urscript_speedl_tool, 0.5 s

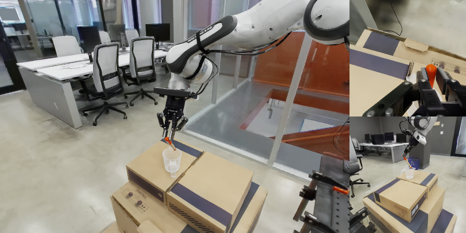R -33 406 600, -22 79 -57, -93 1 37, 16. Camera 613, -1 47 88, 100 2 0

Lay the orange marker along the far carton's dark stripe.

speedl(in_tool([0.000, 0.001, -0.001, 0.00, 0.00, 0.00]), a=5)
rq_move(255)
